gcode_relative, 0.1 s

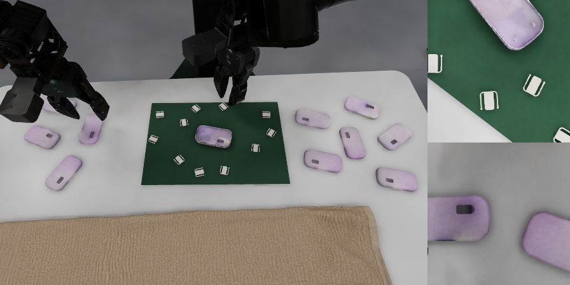R 351 -321 27, 1 0 -100, -13 -99 0, 59. L 312 23 35, 8 -12 -99, -82 -57 0, 29. Camera 715 -23 559, -47 1 -88, 4 100 -1

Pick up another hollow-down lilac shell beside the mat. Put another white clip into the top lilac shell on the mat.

T1 G91 G1 X0.2 Y-1.0 Z-1.4 A0.0 B0.0 C0.0 S59.8
T2 G91 G1 X0.7 Y-1.9 Z-2.3 A0.0 B0.0 C0.0 S28.9
